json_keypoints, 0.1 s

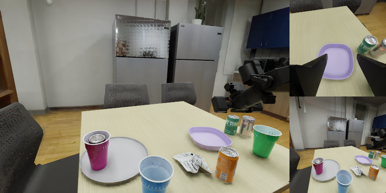R 402 -134 184, 73 -24 -64, -32 -95 0, 62. Camera 19 425 393, 88 -39 -26, -40 -92 3
{"arm": {"points": [315.0, -105.2, 261.2, 415.3, -95.6, 184.3, 389.3, -173.4, 184.3]}}

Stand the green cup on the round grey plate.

{"arm": {"points": [247.8, -144.2, 243.9, 347.9, -155.3, 166.8, 306.4, -226.1, 166.8]}}
